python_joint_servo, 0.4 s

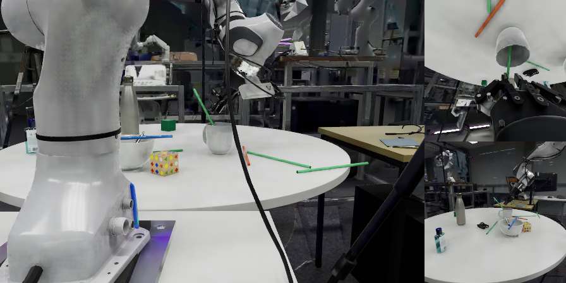R joints -41 32 17 -105 49 138 -108, 669 -201 147, 47 46 -75, -70 71 0, 26. Camera -490 -190 262, 98 0 -19, 0 -100 0
arm.servo_j([-0.718, 0.558, 0.299, -1.827, 0.854, 2.407, -1.891])
arm.gripper.move(0.026)

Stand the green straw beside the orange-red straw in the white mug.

arm.servo_j([-0.509, 0.516, 0.017, -1.764, 0.270, 2.314, -1.400])
